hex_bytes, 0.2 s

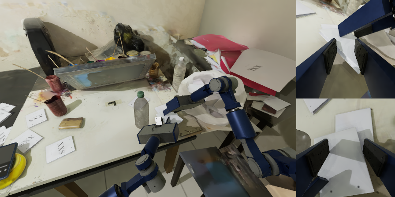R 118 552 506, -40 84 36, 87 24 42, 58. L 86 548 444, 33 41 85, 91 -38 -17, 30. Base. Camera 605, 0 67 74, 100 0 0

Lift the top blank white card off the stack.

63F73F78172386297E53F7237F8667680747890A68800800800
